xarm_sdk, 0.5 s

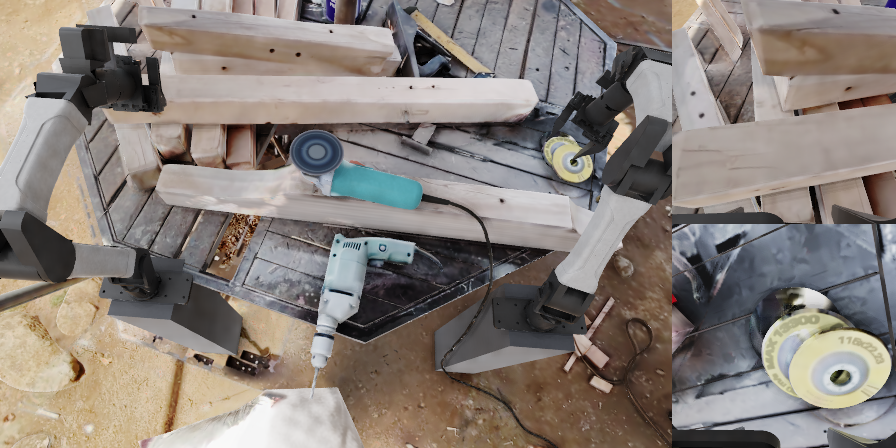R 402 -515 73, 7 12 -99, -56 -82 -14, 73. L 339 442 214, 74 2 -67, 1 -100 -1, 74. Camera -214 6 901, 41 2 -91, 7 -100 1
right.set_servo_cartesian([402.0, -514.9, 73.0, -172.0, 0.7, -34.1])
right.set_gripper_position(840)
left.set_servo_cartesian([339.0, 442.1, 214.0, -179.0, -48.0, -0.1])
left.set_gripper_position(850)

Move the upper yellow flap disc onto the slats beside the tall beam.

right.set_servo_cartesian([416.2, -516.1, 74.0, -168.8, -5.4, -7.4])
right.set_gripper_position(849)
left.set_servo_cartesian([339.0, 441.9, 213.9, -179.0, -47.9, -0.1])
